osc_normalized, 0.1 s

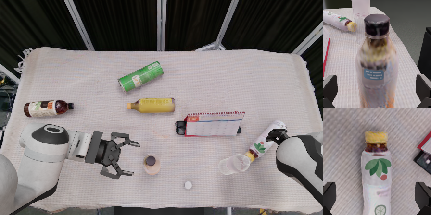R 399 -384 159, 16 10 -98, 70 69 18, 85. L 326 102 161, -9 -92 -38, -100 10 0, 85. Camera 243 13 867, 36 2 -93, 8 -100 1

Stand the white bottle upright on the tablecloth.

[0.044, -0.023, -0.074, 0.000, 0.000, 0.000, -0.99, 0.000, 0.000, 0.000, 0.000, 0.000, 0.000, -0.99]
